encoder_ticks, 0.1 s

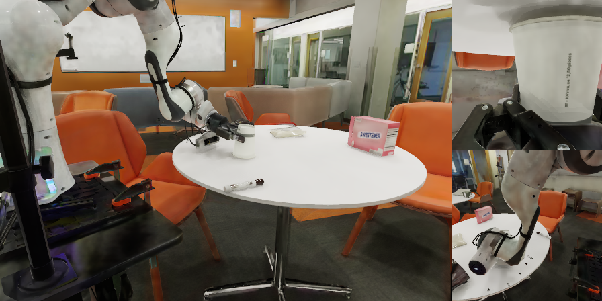R joints 22 53 -5 -98 -77 105 147, 639 -48 69, 25 -93 -27, 96 27 -2, 73. Camera -69 -721 328, 63 71 -30, 75 -66 0
2293,2654,1995,934,1168,3241,3726,73

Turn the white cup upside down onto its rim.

2301,2658,1997,936,1173,3234,3742,73
